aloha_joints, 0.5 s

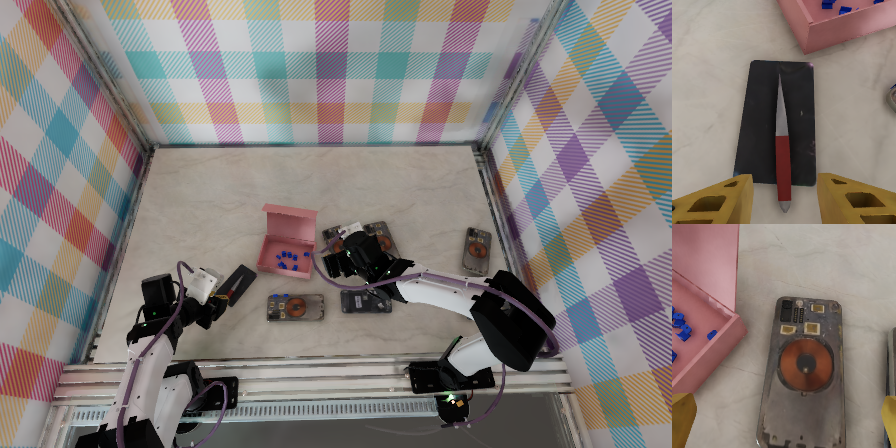R joints 43 85 41 2 15 14, 313 -74 101, 69 29 -66, 38 -92 0, 92. L joints 10 48 16 -22 29 34, 223 260 67, 58 -40 -71, -56 -83 1, 31. Camera -123 7 965, 51 -6 -86, -8 -100 2
[0.167, 0.832, 0.278, -0.383, 0.510, 0.586, 0.34, 0.746, 1.486, 0.709, 0.027, 0.264, 0.247, 0.99]

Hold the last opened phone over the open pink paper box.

[0.167, 0.832, 0.278, -0.383, 0.510, 0.586, 0.34, 0.769, 1.286, 0.602, -0.119, -0.051, -0.071, 1.00]
